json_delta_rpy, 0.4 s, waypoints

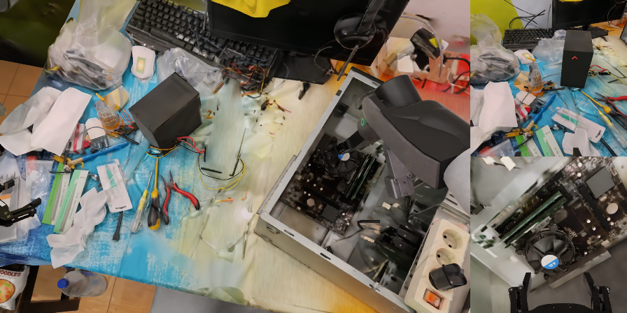R 519 -241 118, 9 7 -99, -50 87 1, 70. L 262 435 161, 76 -29 -58, -37 -93 -1, 70. Camera 163 -45 883, 35 7 -93, 20 -98 0

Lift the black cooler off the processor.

{"right": {"position": {"x": 0.1, "y": 1.1, "z": -6.1}, "rotation": {"roll": -1.0, "pitch": 0.5, "yaw": 2.0}}}
